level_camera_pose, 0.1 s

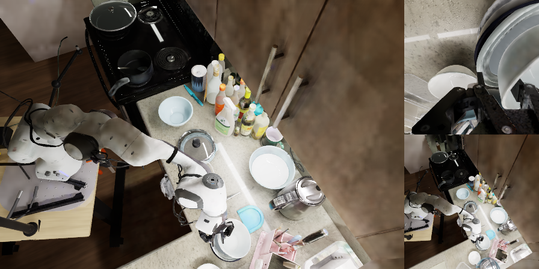R 79 1118 104, 9 89 -45, 97 3 25, 38. Camera 1185, 1 88 47, 100 -2 0
R520779276509589455597503525038

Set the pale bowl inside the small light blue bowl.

R522777276510589455597503526038
